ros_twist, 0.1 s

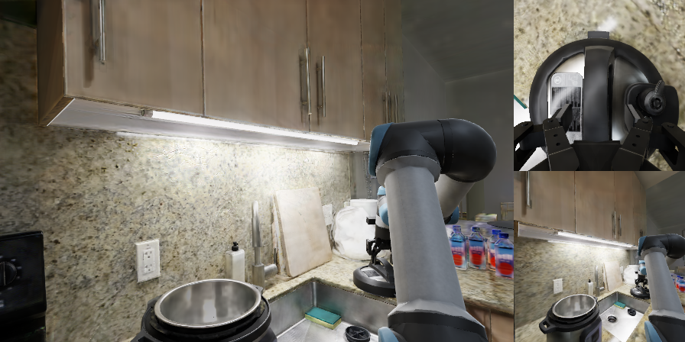R 432 -661 96, 16 -18 -97, -74 -68 0, 61. Camera 63 452 451, 68 -73 1, -73 -68 -3

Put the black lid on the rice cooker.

twist: {linear: {x: 0.000, y: 0.000, z: 0.000}, angular: {x: 0.00, y: 0.00, z: 0.00}}
gripper: {position: 0.062}
